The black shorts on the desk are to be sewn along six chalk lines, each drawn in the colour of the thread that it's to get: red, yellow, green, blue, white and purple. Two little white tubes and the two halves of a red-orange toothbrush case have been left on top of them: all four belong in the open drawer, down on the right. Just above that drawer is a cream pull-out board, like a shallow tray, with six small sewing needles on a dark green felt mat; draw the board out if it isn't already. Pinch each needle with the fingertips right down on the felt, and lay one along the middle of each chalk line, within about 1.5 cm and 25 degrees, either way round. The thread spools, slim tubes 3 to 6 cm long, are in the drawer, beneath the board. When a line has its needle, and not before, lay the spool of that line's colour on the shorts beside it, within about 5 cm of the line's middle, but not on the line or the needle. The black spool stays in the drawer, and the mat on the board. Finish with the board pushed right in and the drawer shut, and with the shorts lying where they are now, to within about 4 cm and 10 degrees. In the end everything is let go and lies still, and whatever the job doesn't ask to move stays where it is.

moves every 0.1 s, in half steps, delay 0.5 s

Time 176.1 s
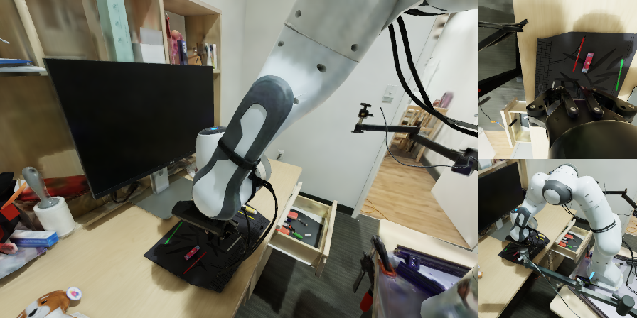C527 R493622351501600500408501539026e555470309

R681490549495422503500
R667510562499428504500
R654526573502434507500
R635548583505438507500
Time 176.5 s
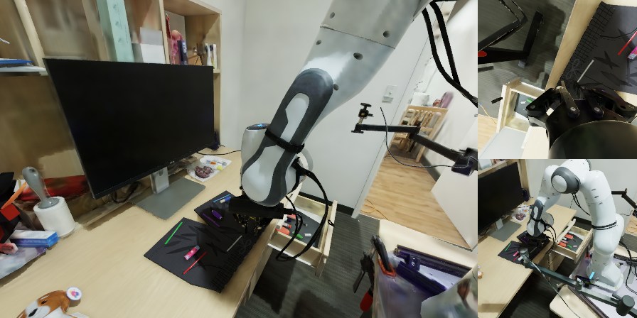C527 R520622360502600498401503510026e567464317

R620568591505438507500
R602586599505440507500
R586598608505440507500
R573612613506436505500
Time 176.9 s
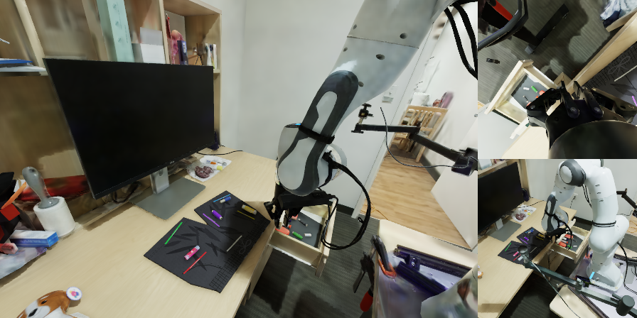C527 R546624371502600497403502478026e578462327

R566620615507432507500
R554638602508448509500
R546652589509466511500
R531656568509480514500
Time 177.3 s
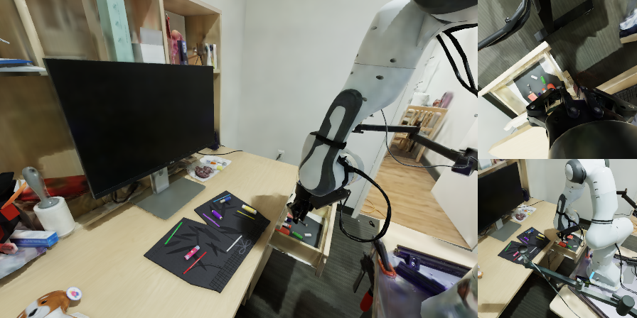C527 R568635387500600501414501450026e587471343

R517654550509486514500
R503624535508488512500
R495594530509490511500
R490550526506490508500
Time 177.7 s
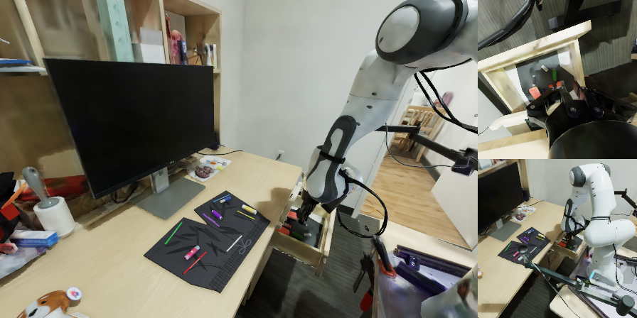C527 R578651400498600504427501432026e594486357

R489516522505490507500
R491494519503490505500
R494482516502492504500
R496480510502492504500
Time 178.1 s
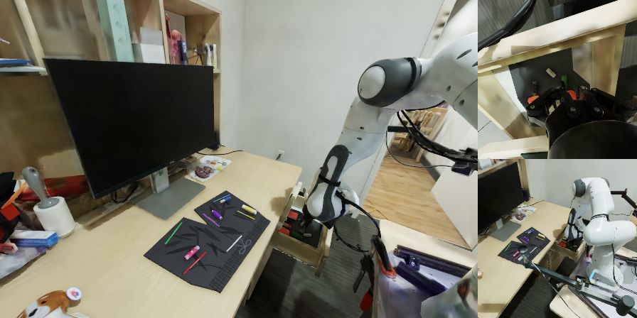C527 R583675406493599508429500429026e599508368

R496480507500492503500
R499482504500492503500
R501484501
R501486499
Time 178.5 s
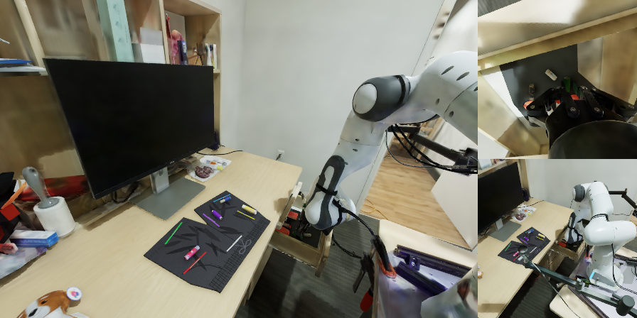C527 R582679408492599509430501429026e600515369

R500490494
R499494489
R499496489
R501498490
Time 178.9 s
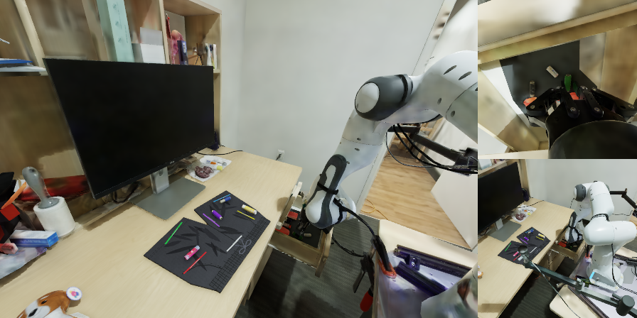C527 R582678410490599510432500427026e602515369

R502500494
hold
hold
hold
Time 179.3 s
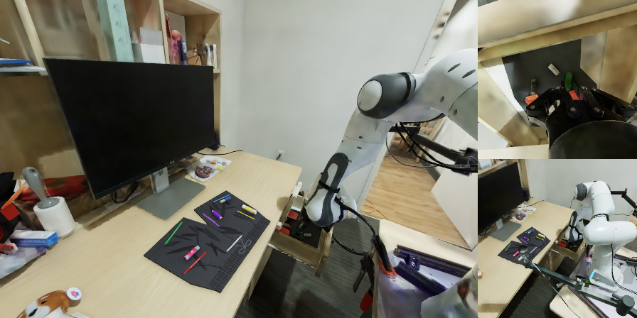C527 R582677409489599510433500426026e603514369

hold
R500518503501496499500
R499532504501492499500
R500540506501490499500
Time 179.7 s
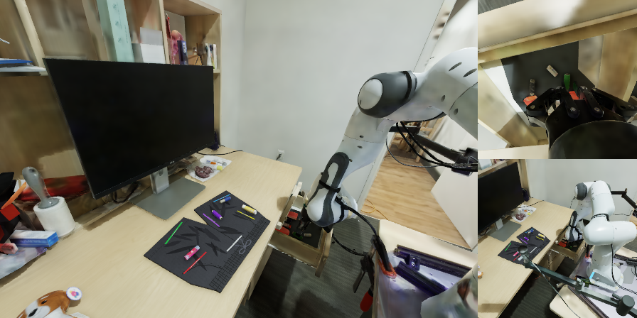C527 R582677409489599509433500426026e603513369

R502546507501490499500
R503544511503492500500
R503540511
R504534514
R504532514
R504528514503498500473
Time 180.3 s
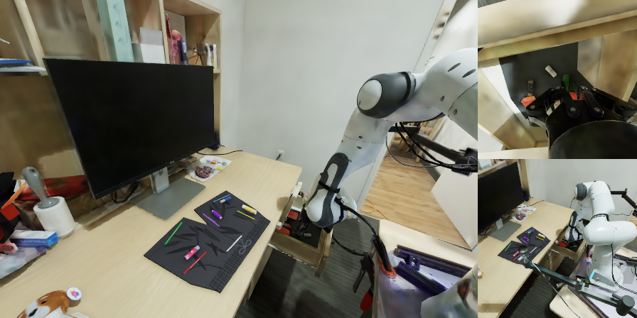C527 R581678408490599508435499424026e603514369

R505526512503500500473
R503524511503500500476
R503522511503500500485
R506496508503500500485
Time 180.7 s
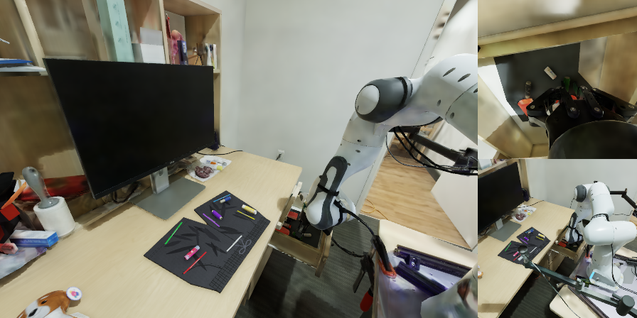C527 R581681407490599508437499423026e603517369

R509470505503500500485
R510418501500500497490
R511368494498500496490
R501324474492500491490
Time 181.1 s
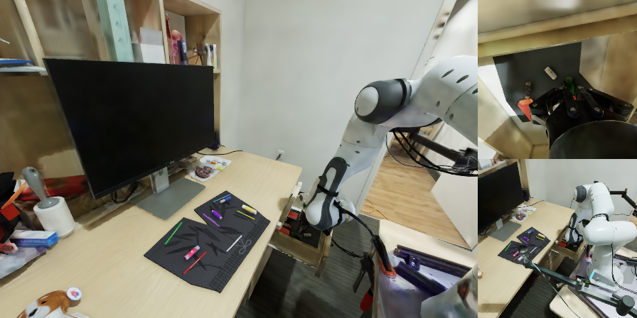C527 R581681408490599508437499423014e603517369

R492298455488500487490
R469296424488514487490
R450302400489530488490
R436320376491540489490
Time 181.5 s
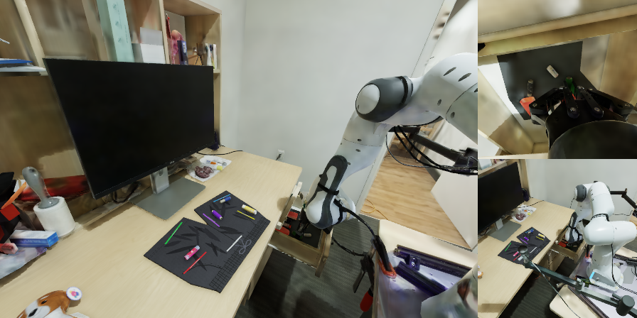C527 R582678409490599509437500423014e602513369

R428336367491544489490
R414352370492544491490
R402362378495544493490
R382382395500548494490
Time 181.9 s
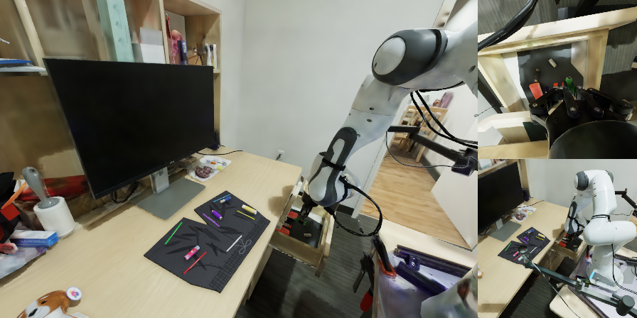C527 R579654407495600505436500423014e599491361

R367398409503552497490
R350424425507556498490
R336446440510560501490
R327468456511558502490
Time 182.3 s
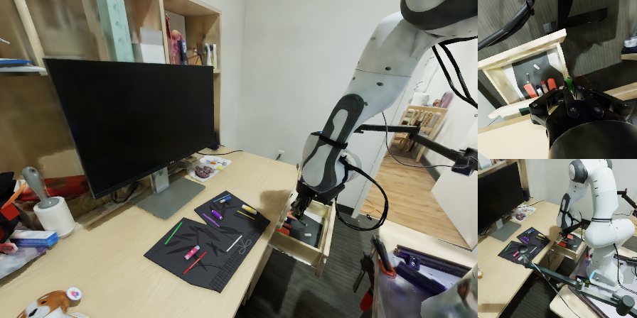C527 R563630387501600499422500437014e588468341

R320484471510556504490
R315494483509554502490
R311504490509554502490
R307512494510554501490
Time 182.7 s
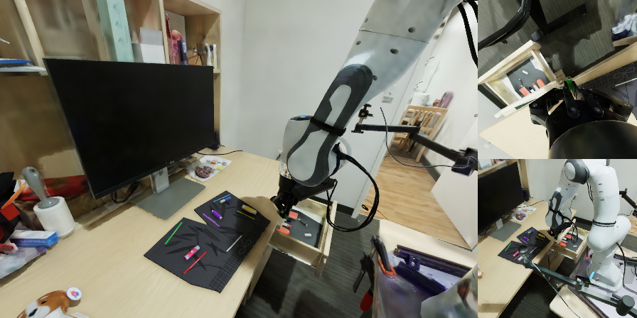C527 R541617373502600501410503458014e580459324

R303518493510554501490
R301520492510552501490
R298522492510552501490
R315524494510552501490
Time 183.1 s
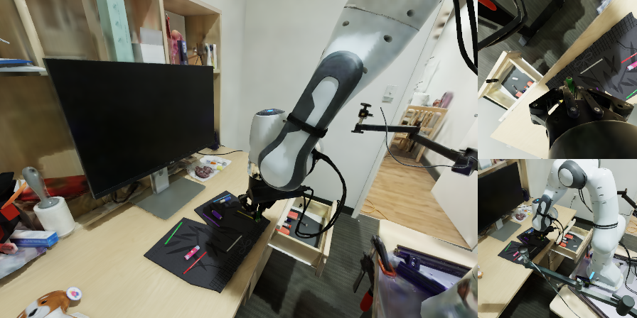C527 R515613366501600506402502481014e570461315

R333524499509552502490
R363544501509540502490
R383562503506526502490
R420576506503516500490
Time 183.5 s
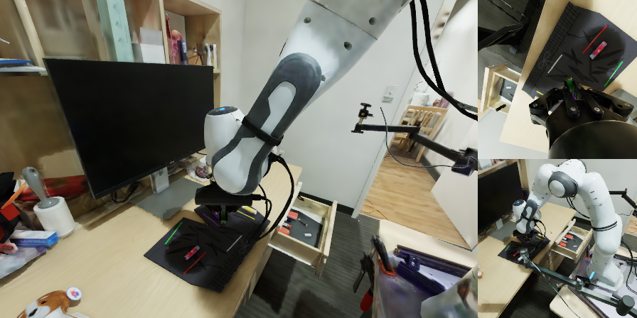C527 R487612362503600510400502505014e558468310

R447580509501512501490
R467572510500508500490
R475558507499506501490
R478548507500506503490
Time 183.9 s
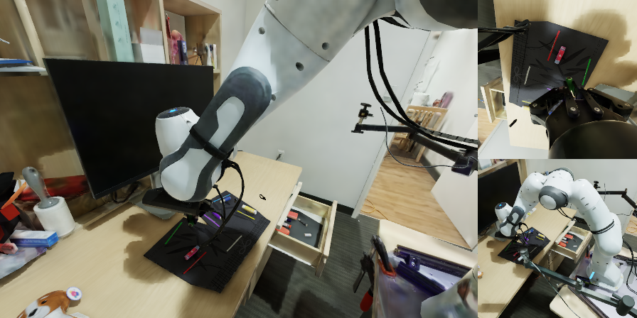C527 R469613360504599513403501523014e549477307

R479542505499506504490
R482532505499506504490
R482524505499506504490
R482518505500506506490
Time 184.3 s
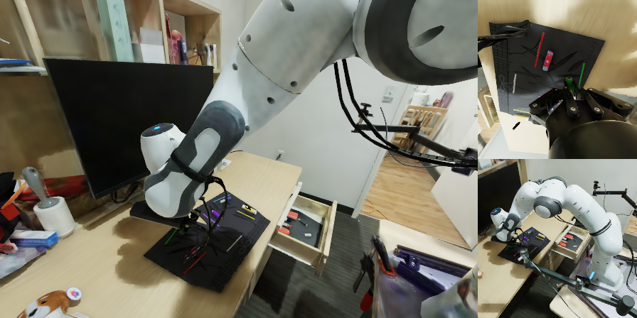C527 R463623360506599514403502526014e542487307

R482514502500506506490
R485514502500506506490
R485514502500506506490
R487514502499504504490
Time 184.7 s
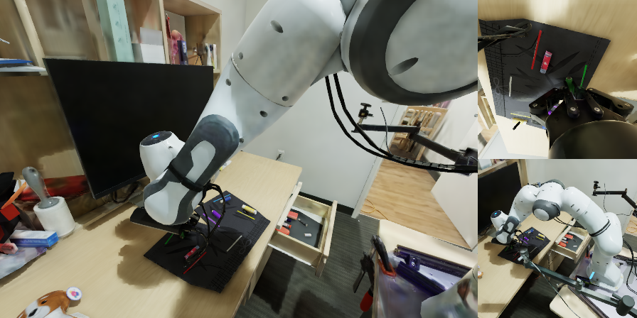C527 R462627360507599514404503526014e541490308

R490510502
R493508502
R497508500
R499508499
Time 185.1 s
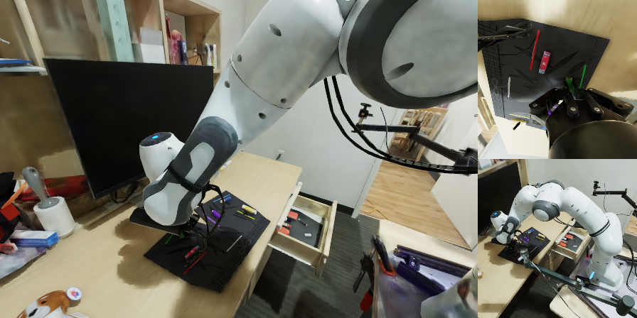C527 R462627360506599514404502527014e540491308

R501508499
R501508499
R501508499
R501508499
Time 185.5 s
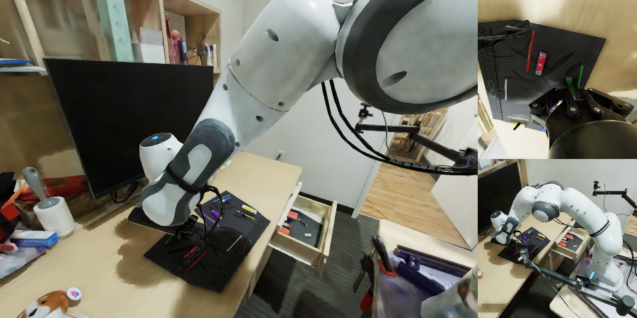C527 R460628361505599513404501529014e540492308

R501508499
R501506499
R501508499
R501508499
R501508499500500500516
R501508499500500500516
R504482498500500500516
R508450500500500500508
R524430503499498501500
R544418504499496499500
R574426507496480496500
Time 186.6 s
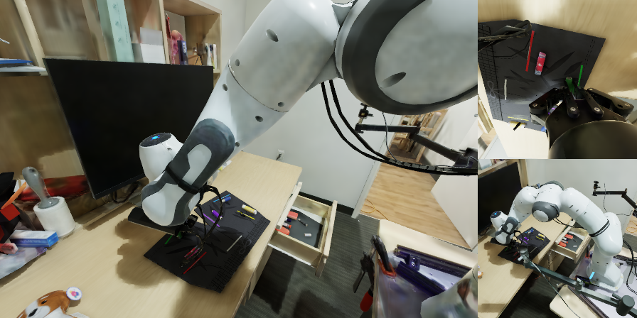C527 R460628361505599514404501529018e540492308

R598438507493464493500
R638452510491448492500
R671462513490436494500
R699464511487428494500
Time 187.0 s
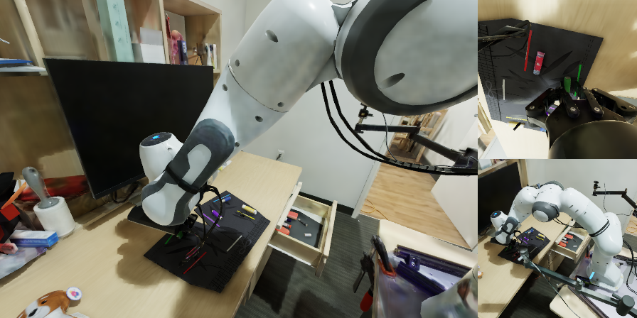C527 R460627362504599514404499529030e540491308

R714462509487424494500
R720458505486422495500
R718454501486420495500
R717454500486418495500
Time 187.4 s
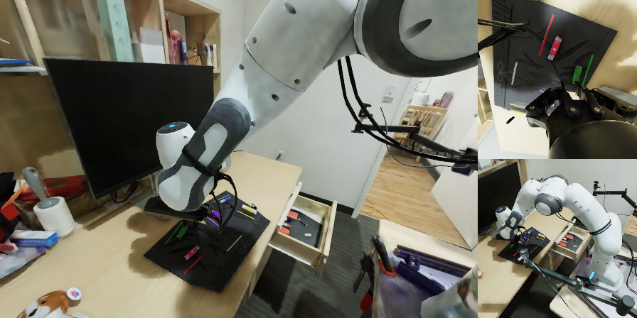C527 R470623366504599512401502515030e546484311

R714456500487418497500
R708462503486416498500
R706468506486412498500
R699486517486408498500
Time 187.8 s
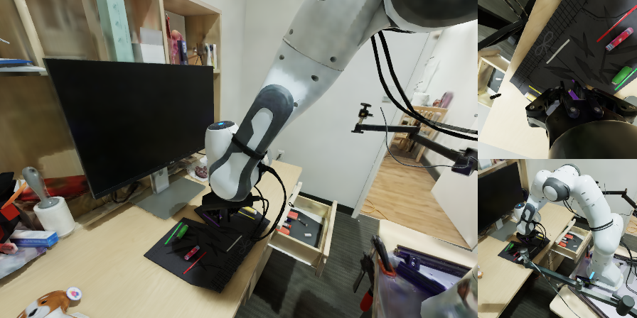C527 R498623373503600507402505482030e557474320

R693502527487404499500
R677528539493410502500
R662550550498420506500
R637580560499424507500
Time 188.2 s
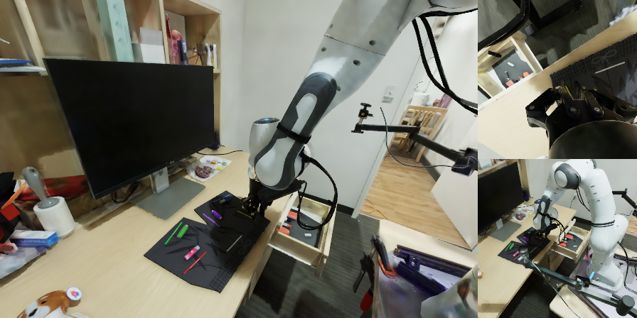C527 R531622378504600500418503442030e574465329

R617606567500426508500
R597626575502424507500
R583642584503420508500
R576654583503440505500
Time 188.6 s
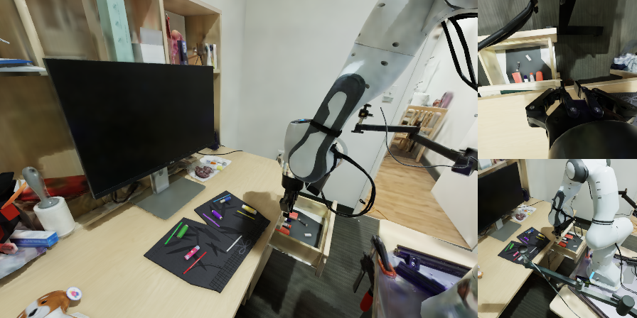C527 R560626387505600497449500414030e587466339

R574662582503460503500
R568660574501476501500
R560654564503484500500
R546624554503486500500
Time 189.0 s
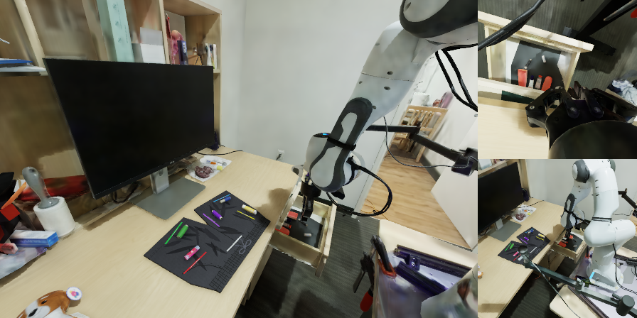C527 R578642397502600499481499402030e597478353

R535594545503488500500
R520550531504488498500
R510518525504488498500
R504496517504488498500
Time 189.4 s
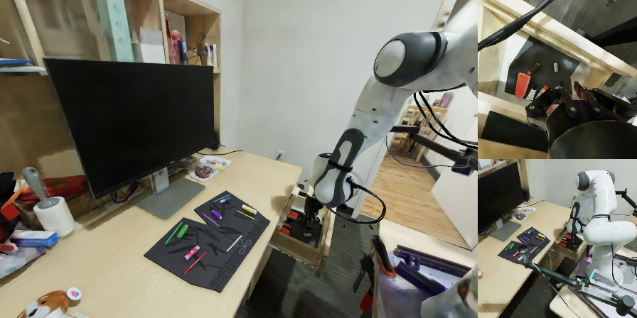C527 R589666406500600498492498400030e604499365

R505486512501488499500
R505482510501490499500
R506484505501490499500
R507484501500492497500
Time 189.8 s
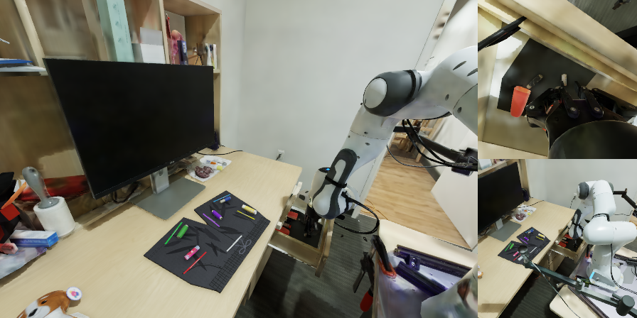C527 R592678409499600499493499400030e607512369

R507486498500494497500
R507486498
R505488497
R504492493
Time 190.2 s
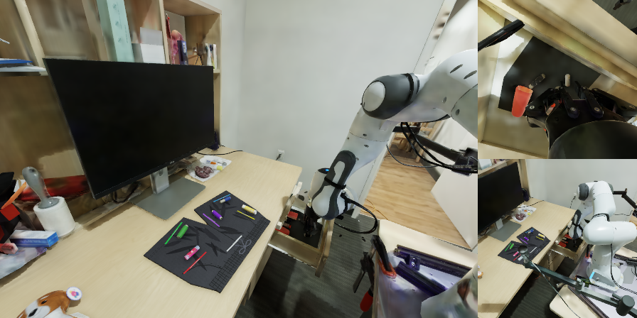C527 R592679411499600500495500400030e607514369

R501494490
R501496490
R501498493
hold
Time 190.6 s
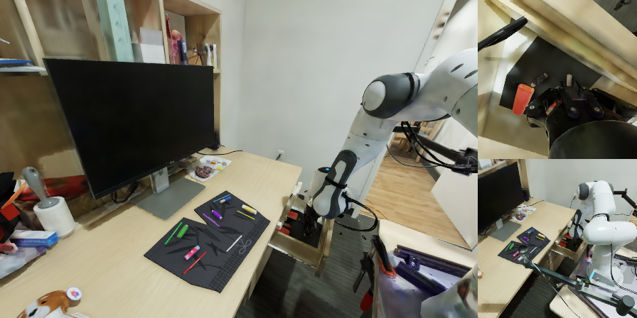C527 R593678412500600501498501400030e607513369

hold
hold
hold
hold
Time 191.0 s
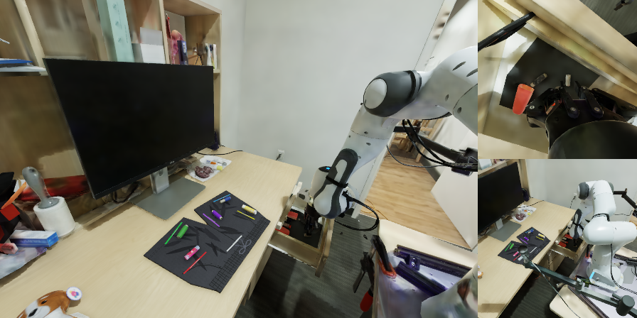C527 R593677412500600500498500400030e607512369

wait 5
R499518504500500500500
R499534504500496500500
R499540504
R498546506
R498544506
R498538509
R498534509
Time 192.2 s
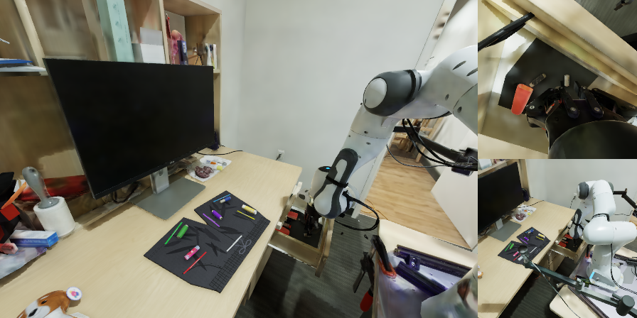C527 R593677411501600500498500400030e607512369

R498530509
R498526509501496501469
R498524509501496501469
R498520509501496501473
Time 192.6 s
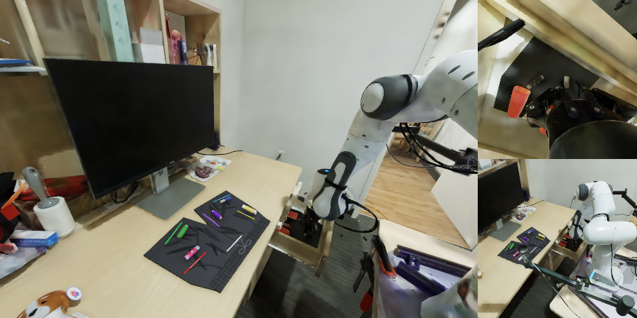C527 R593681410501600499499499400030e606515370

R499520507501496501483
R499494504501496501488
R500470503501496501488
R497420497501498501488
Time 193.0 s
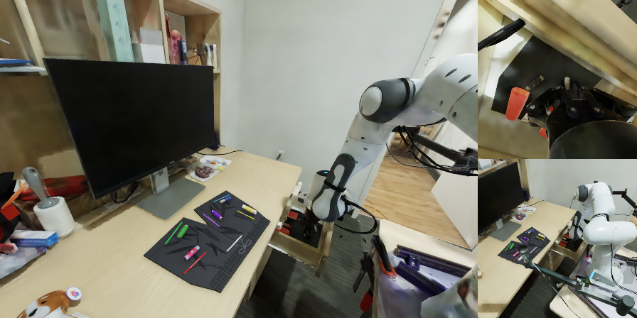C527 R593682411501600499499499400021e606516370

R494372489
R478334470
R464312450
R453322429496510502490
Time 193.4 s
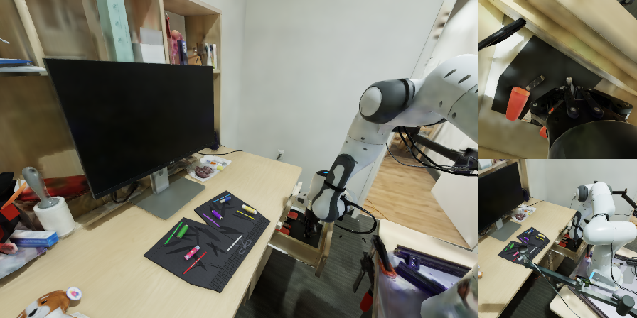C527 R593682411501600499499499400011e606516370

R448340417494524500490
R440352399493552499490
R432356386494576498490
R422356377494590498490
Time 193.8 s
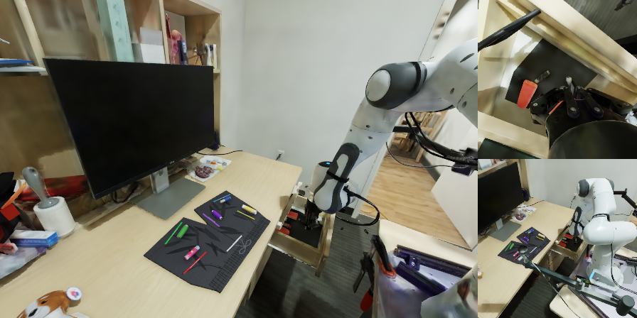C527 R591666413501600502501502400011e605502366

R413354372494594495490
R402360375495594493490
R392368380498596493490
R388390395500596494490
